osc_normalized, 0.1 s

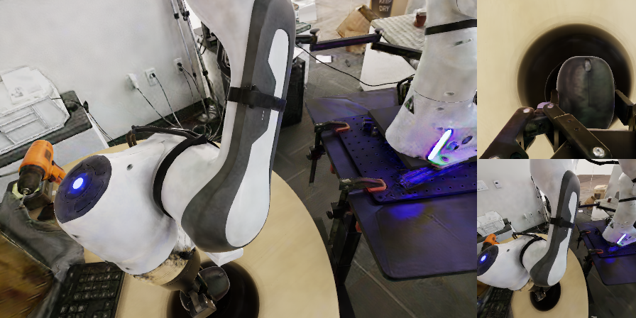R 538 258 96, -14 -6 -99, -38 93 -1, 62. Camera 427 458 616, 2 -71 -70, -99 9 -12

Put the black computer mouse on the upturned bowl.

[0.002, 0.001, -0.016, 0.000, 0.000, 0.000, 0.48]
